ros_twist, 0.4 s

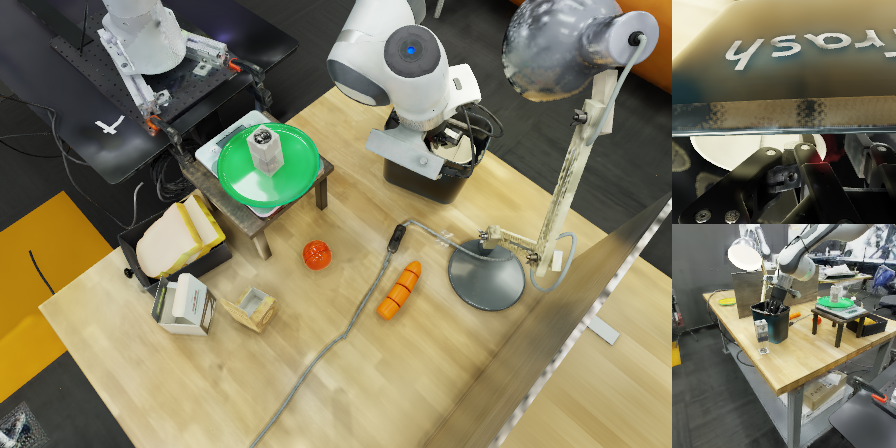R 664 199 108, 0 41 -91, -99 -15 -7, 29. Camera 892 -335 805, -31 34 -89, 74 67 0

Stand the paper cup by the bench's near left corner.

twist: {linear: {x: 0.000, y: -0.001, z: 0.001}, angular: {x: 0.00, y: -0.01, z: 0.00}}
gripper: {position: 0.000}
